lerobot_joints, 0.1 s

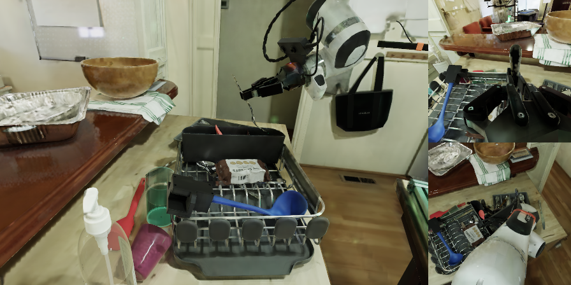R joints 8 6 -30 -138 103 122 45, 595 -53 265, 74 57 -35, 57 -81 -11, 14. Camera 396 604 454, 36 -82 -45, -91 -42 4
{"j1.pos": 8.4, "j2.pos": 6.1, "j3.pos": -30.1, "j4.pos": -137.9, "j5.pos": 103.4, "j6.pos": 122.3, "j7.pos": 45.4, "grip.pos": 16}

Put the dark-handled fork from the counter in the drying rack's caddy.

{"j1.pos": 7.5, "j2.pos": 10.8, "j3.pos": -30.2, "j4.pos": -138.2, "j5.pos": 106.4, "j6.pos": 118.8, "j7.pos": 40.6, "grip.pos": 0}
